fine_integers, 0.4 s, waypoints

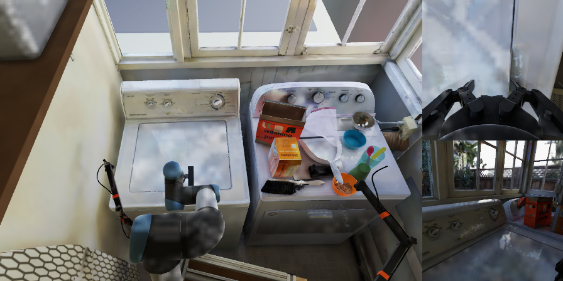R 555 169 16, 29 1 -96, -96 -3 -29, 85. Camera -60 4 1242, 58 1 -81, 0 -100 -1
55461,16892,1581,-20937,20327,-2993,8484

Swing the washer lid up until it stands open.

55338,16837,910,-20979,20375,-2926,8500
